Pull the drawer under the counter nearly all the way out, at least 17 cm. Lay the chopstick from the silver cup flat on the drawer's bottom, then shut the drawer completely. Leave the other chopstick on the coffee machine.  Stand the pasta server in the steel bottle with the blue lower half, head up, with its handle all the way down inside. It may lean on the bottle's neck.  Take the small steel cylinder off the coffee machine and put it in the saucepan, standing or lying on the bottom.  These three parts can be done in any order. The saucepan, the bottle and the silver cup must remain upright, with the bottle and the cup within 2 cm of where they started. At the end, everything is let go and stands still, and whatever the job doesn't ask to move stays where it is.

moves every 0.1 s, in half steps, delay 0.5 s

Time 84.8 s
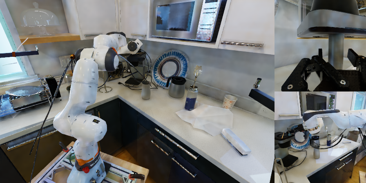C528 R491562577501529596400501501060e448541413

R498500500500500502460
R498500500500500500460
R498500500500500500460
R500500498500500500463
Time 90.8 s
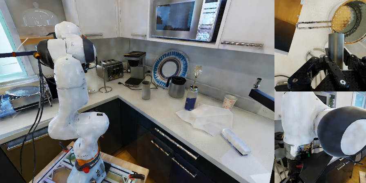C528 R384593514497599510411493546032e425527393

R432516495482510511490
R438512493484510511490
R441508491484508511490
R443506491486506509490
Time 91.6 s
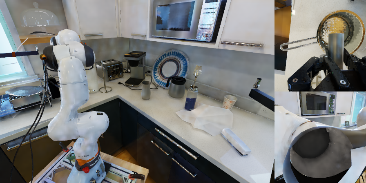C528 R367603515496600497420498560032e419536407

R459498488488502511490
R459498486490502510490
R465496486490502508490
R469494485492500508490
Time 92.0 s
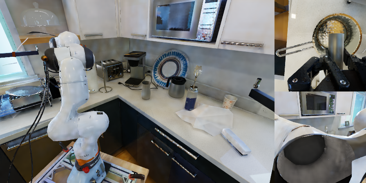C528 R363605516496600494422500563032e417539410

R473490483492498508490
R477488483492498508490
R479488483492498508490
R479488483492498508490
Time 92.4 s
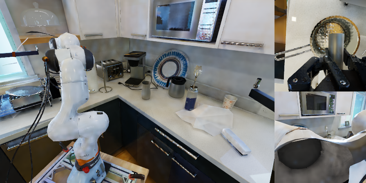C528 R361606516495600492424501565032e416541412

R481490487494498506490
R490494490
R496498496
hold
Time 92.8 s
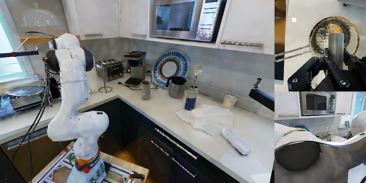C528 R359607516494599492424501565032e416541413

hold
hold
hold
hold
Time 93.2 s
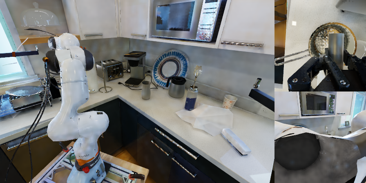C528 R357605514492599489424501565032e415542413

hold
hold
R500516502502498500490
R500532504504496498490
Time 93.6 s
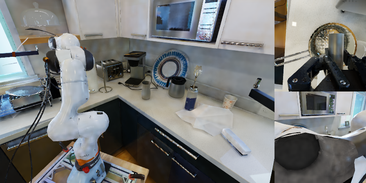C528 R357605514491599489424501565032e415542414

R498558506506494498490
R498580510508494496490
R499598512510494494490
R502606510510494494490
R504598510512494491490
R506596506510494492490
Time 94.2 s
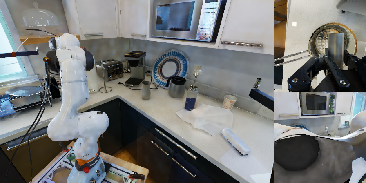C528 R357607514491599488423501564032e415542414

R506596506510496492490
R506592504510496494490
R508592504510496494490
R508586504510498494490
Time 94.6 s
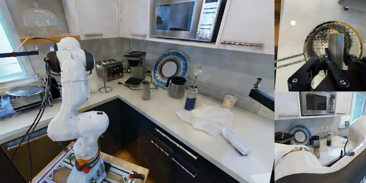C528 R356619515492599489422500562032e415543415

R510574504510498494490
R510550504510498494490
R512542503508498494490
R512534505508498494490
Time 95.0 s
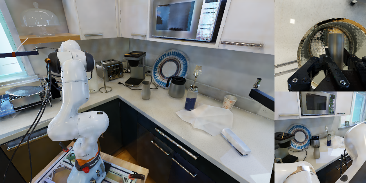C528 R355633516493599489421501561032e414545417

R512534505508498494490
R510534506510498496490
R510528506510498496490
R510526504510498494490
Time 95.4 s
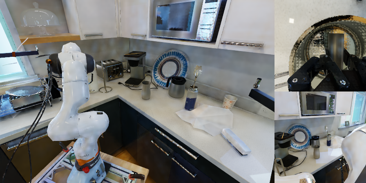C528 R355643515493599490421501561032e414547419

R510524504508498494490
R510526504508498494490
R510526506508498494490
R510522506508498494490
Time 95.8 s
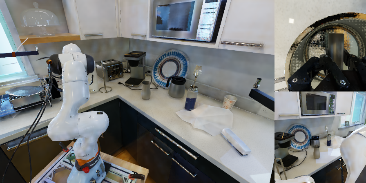C528 R355647516493599490421501561032e414548419

R510516506510496494490
R510510506510496494490
R510506506510496494490
R510506504508498494490
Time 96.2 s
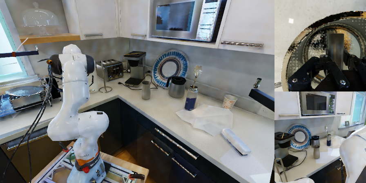C528 R355650515493599490421501561032e414548420

R510506504508498494490
R510506500506498496490
R510506496504498496490
R510506494
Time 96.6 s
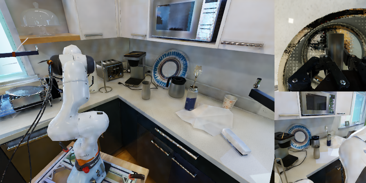C528 R355651516493599490421500561032e413549420

R510506494
R508506494
R504504494
R500502496
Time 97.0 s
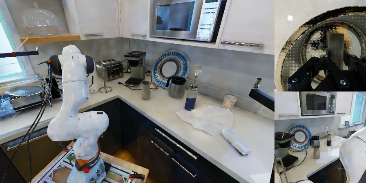C528 R355651517494600493420500560032e413549420

R496500498
R496498498
R496498498
R496498498
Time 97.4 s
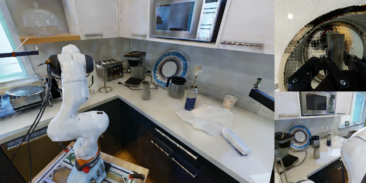C528 R357652516495600494420500560032e413548419

R496498498
R496498498
R496498498
R496498500
R496498500
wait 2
R500498502500502500520
R500498502500502500520
R500498502500502500520
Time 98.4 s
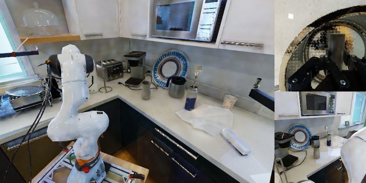C528 R357652516496600493420501560032e413548419

R500496502500502500513
hold
R500496502
R500484502
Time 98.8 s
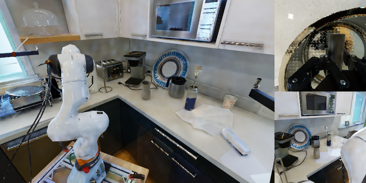C528 R356652516496600493420501560036e413548419

R500474502
R500452502
R500434500
R500410500
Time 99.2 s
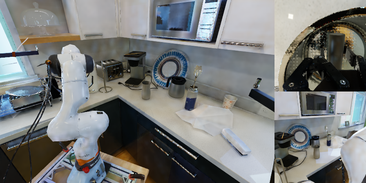C528 R356652516496600493420501560052e413548419

R500392498
R498370498
R496356498
R494348498
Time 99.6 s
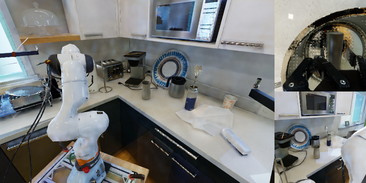C528 R357649516496600493420501560052e413547418

R494344498
R492392498
R490440500
R488482501
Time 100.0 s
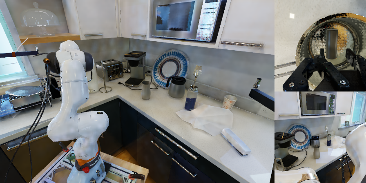C528 R357634516497600494420501560052e414544415

R488504503
R488506503
R488506503
R490504504
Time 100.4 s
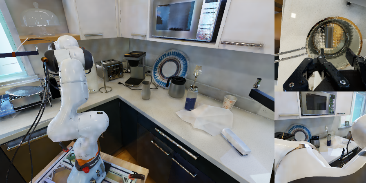C528 R358613516497600494420501560052e415541412

R492500504
R496498504
R498498504
hold
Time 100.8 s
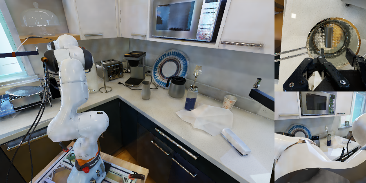C528 R358612516497600494420501560052e415541412

hold
hold
hold
hold
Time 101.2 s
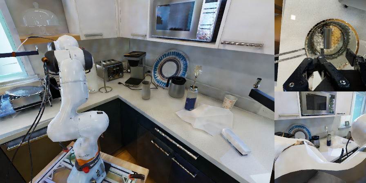C528 R356612516495600493420501561052e414542413

hold
hold
hold
hold
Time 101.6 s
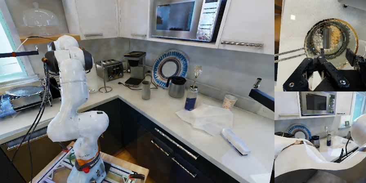C528 R356612516495600493420500561052e414542413

hold
hold
hold
hold
